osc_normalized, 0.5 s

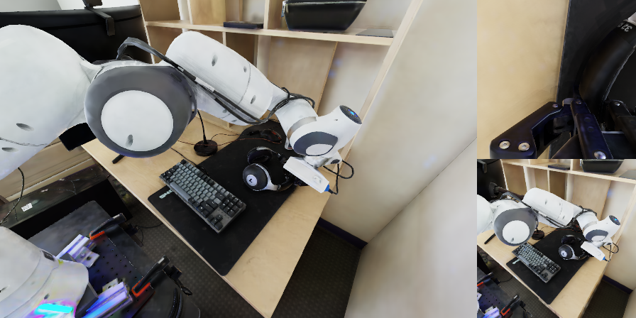R 671 -298 13, 1 30 -95, -1 95 30, 18. Camera 160 -418 548, 62 45 -65, 58 -81 -1

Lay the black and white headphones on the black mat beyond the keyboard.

[0.002, 0.003, 0.001, 0.004, 0.003, -0.003, 0.14]
